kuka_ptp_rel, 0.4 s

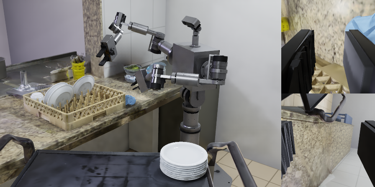R joints 11 38 18 -102 68 41 -46, 529 -66 386, 63 67 -39, 27 28 92, 51. L joints -11 106 12 -80 -26 39 -3, 252 -270 122, 27 -78 -56, -18 53 -83, 23. Camera 928 1741 844, -32 -88 -34, -94 34 0

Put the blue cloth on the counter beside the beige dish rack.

R: GRIP(51.6)
L: PTP_REL {A1 -1.42, A2 -3.12, A3 -1.19, A4 -5.97, A5 -0.46, A6 2.50, A7 0.16}
L: GRIP(49.8)
